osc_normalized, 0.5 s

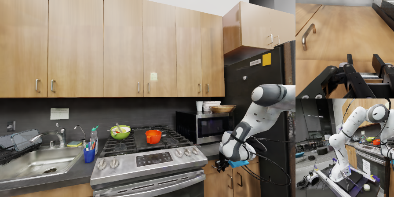R 433 -450 41, 24 -12 -96, 41 91 -1, 39. Camera 173 474 605, 80 -60 3, -60 -80 -1

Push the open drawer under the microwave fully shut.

[0.076, -0.038, 0.001, -0.001, 0.001, -0.009, 0.14]
